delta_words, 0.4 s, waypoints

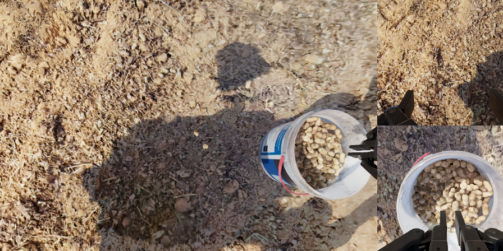R 460 486 13, 0 100 -1, 32 0 95, 12. L -330 406 -89, 0 89 46, 100 -2 3, 88. Camera 868, 14 98 14, 99 -14 0

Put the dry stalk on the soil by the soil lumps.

R right 37 up 21 near 4 tipaway 0 close 1
